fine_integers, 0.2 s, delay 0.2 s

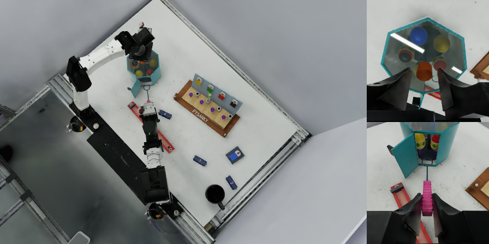R 258 72 120, 54 80 -26, 83 -56 1, 17. L 400 271 160, 29 18 -94, 54 -84 0, 51. Camera 116 -321 1487, 15 16 -98, 72 -70 0
25786,7225,11966,-18787,-9995,-14407,1686,40020,27092,16049,-28848,-8472,-5053,5145

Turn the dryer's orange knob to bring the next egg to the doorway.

25786,7226,11968,-18787,-9995,-14408,0,40047,27034,15936,-28906,-8330,-5088,2094
